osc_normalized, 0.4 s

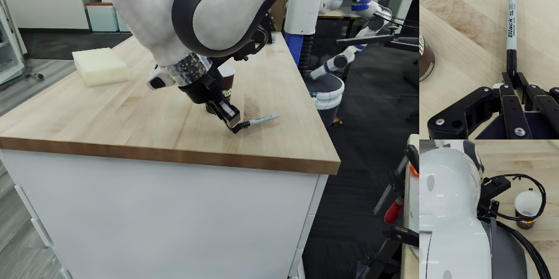R 514 167 25, -28 -47 -84, -88 48 2, 12. Camera 283 612 324, 46 -69 -56, -84 -55 0

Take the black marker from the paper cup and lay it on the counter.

[-0.002, -0.001, 0.004, -0.005, 0.006, -0.001, 0.04]
